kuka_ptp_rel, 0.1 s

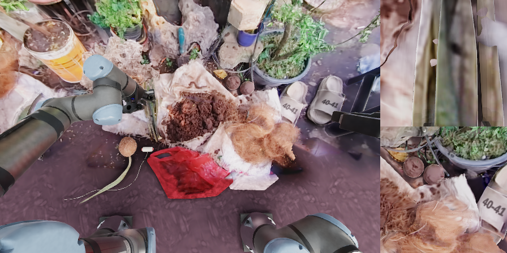R joints -72 -52 -112 -77 81 17, 370 -366 434, 50 0 -86, -2 -100 -1, 88. L joints -83 -110 -111 -46 76 179, 576 172 61, 8 -23 -97, -12 97 -23, 43. Camera 273 -17 735, 25 -1 -97, -2 -100 0

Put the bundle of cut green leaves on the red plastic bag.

L: PTP_REL {A1 -0.04, A2 -0.01, A3 -0.07, A4 0.17, A5 0.01, A6 -0.05}
L: GRIP(33.1)
